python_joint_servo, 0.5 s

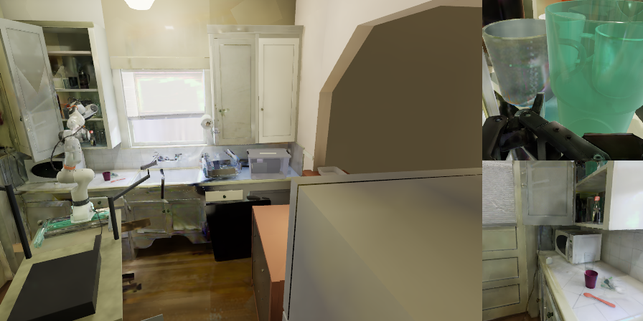R joints -8 13 2 -70 59 142 118, 801 -1 711, 87 44 -22, 45 -89 -1, 90. Camera -2258 -447 1061, 88 -37 -31, -39 -92 0
arm.servo_j([-0.133, 0.226, 0.037, -1.228, 1.029, 2.480, 2.065])
arm.gripper.move(0.090)

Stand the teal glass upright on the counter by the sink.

arm.servo_j([-0.138, 0.235, 0.045, -1.214, 0.994, 2.493, 2.097])
